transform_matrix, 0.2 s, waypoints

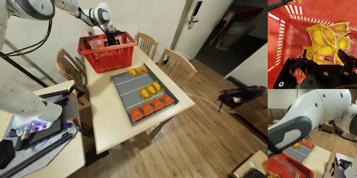R 591 388 145, -6 -26 -96, -100 -3 6, 87. Camera 385 -421 575, 29 53 -80, 88 -48 -1
matrix: 0.043 -0.998 -0.056 0.591 -0.964 -0.027 -0.264 0.388 0.261 0.065 -0.963 0.145; gripper: 0.087

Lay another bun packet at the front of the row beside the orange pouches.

matrix: 0.033 -0.999 -0.039 0.590 -0.962 -0.021 -0.272 0.392 0.271 0.047 -0.961 0.148
